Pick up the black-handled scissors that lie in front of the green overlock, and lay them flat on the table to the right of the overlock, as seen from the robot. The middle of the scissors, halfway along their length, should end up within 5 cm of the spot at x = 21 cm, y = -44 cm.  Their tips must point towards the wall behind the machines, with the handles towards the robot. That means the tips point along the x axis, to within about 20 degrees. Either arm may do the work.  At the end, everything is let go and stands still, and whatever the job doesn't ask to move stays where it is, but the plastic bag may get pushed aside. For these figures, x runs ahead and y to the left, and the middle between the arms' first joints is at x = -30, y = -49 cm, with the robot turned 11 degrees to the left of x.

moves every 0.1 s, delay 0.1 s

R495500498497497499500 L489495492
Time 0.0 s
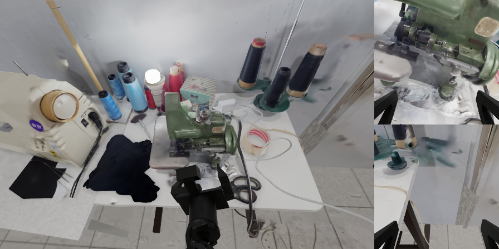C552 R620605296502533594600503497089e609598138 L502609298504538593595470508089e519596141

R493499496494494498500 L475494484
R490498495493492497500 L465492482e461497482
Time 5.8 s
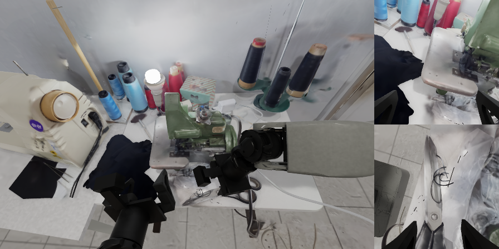C552 R513629292463593491473498596047e634552271 L470598290504538592595470509089e488593134

R498498499
R499499498
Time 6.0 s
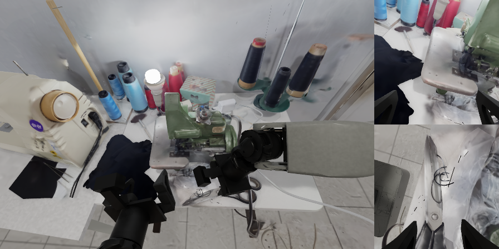C552 R513629292463593491473499596047e634552271 L470598290504538592595470509089e488593134

hold
hold
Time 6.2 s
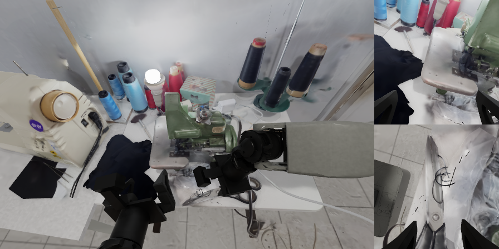C552 R513629292463593491473499596047e634552271 L470598290504538592595470509089e488593134

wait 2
R499503500
R499506499
R498507499
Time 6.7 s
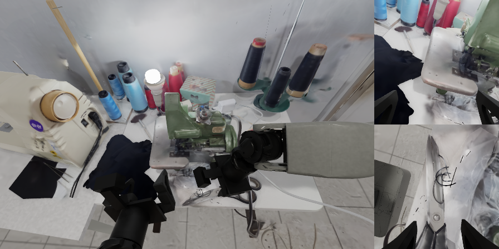C552 R513630292464593490474500596047e634552271 L469598290504538592595470509089e488593134

R497507499e498516491
R497507498e499518489
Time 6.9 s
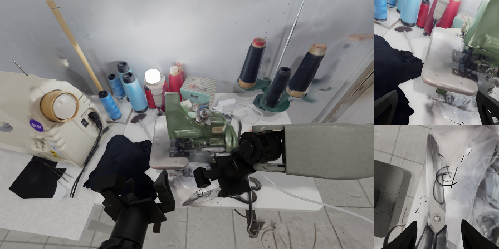C552 R513631292464593491473499596047e633555269 L469598290504538592595470509089e488593134

R497510495
R500511496499501500500
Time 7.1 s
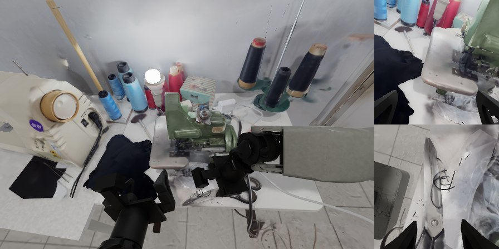C552 R512632291463592490474500596047e633557268 L469598290503538592595470509089e488593134

R499508500
R498507499
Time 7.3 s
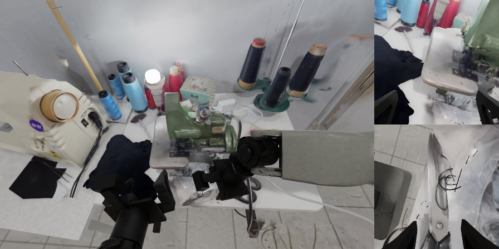C552 R512634290463592489474501597047e633558267 L469598290503538592595470509089e488593134

R497508499e498514490
R496507499501500501500e498516489
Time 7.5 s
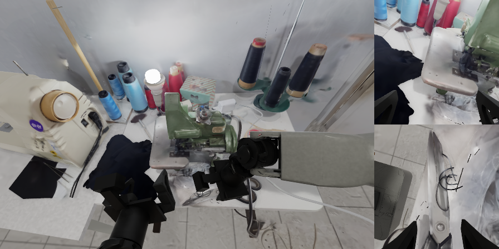C552 R512635291464593491474499597047e632560266 L469598290503538592595470509089e488593134

R497509496
R499509497
